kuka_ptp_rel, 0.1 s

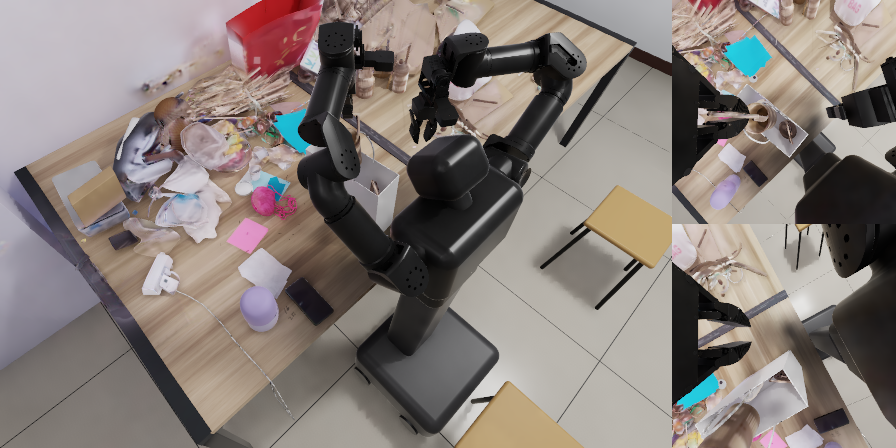R joints 7 -119 -44 -133 -41 -5 91, 259 -194 348, -2 0 -100, 47 88 0, 25. L joints -144 12 -109 -74 50 11 -98, 408 -19 455, -5 -6 -100, -69 72 -1, 7. Camera -222 628 1270, 39 -37 -84, -69 -72 0

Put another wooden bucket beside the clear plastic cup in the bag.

R: GRIP(26.1)
L: PTP_REL {A1 0.49, A2 0.86, A3 -0.58, A4 -2.99, A5 -0.09, A6 0.89, A7 2.49}
L: GRIP(0.0)
